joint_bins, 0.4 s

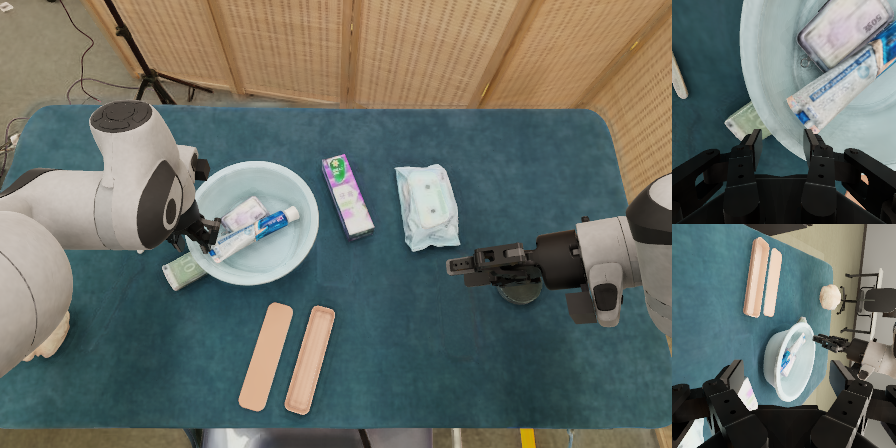R joints 51 -18 -71 -142 39 109 94, 403 -215 252, -3 84 -54, -2 54 84, 76. L joints -30 11 28 -134 -6 134 -41, 475 238 113, -16 2 -99, -3 -100 -1, 38. Camera 234 -28 862, 36 0 -93, 4 -100 1

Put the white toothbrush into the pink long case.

128 128 128 128 128 128 128 227 141 148 132 155 120 112 143 113
